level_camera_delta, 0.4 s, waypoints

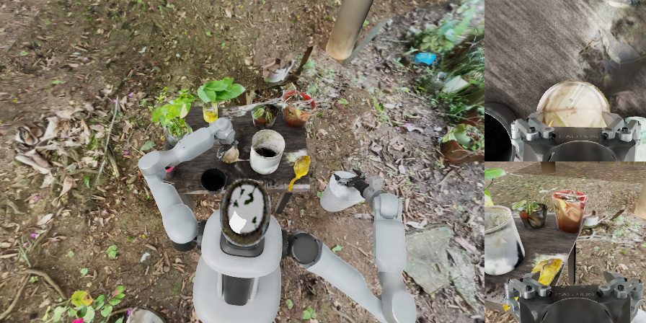R 518 1121 531, -22 59 78, 97 2 26, 101. L -44 1279 706, 8 99 7, 73 -11 67, 93. Camera 1377, 2 89 46, 100 -2 0

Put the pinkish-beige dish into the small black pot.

L481484455501502498507
